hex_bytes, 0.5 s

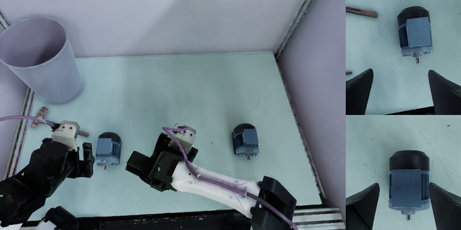R 22 779 279, 28 59 76, 91 10 -41, 69. L -266 718 241, 9 65 76, 99 0 -12, 75. Camera 926, 2 88 47, 100 -2 0

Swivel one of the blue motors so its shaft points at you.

7628018607B880577E3E0800800800800800800282
